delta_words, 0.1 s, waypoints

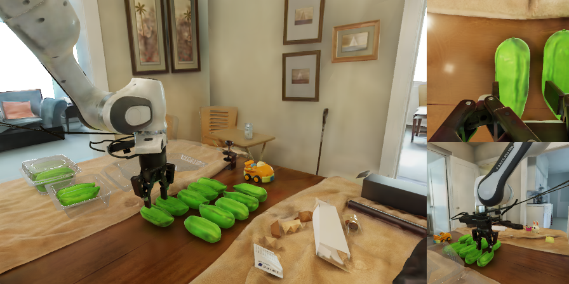R -173 368 706, -1 100 2, 61 -1 80, 57. Camera 435, 0 27 96, 100 2 0

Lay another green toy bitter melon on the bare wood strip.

R left 43 up 46 away 9 tipaway 2 ccw 14 tipleft 2
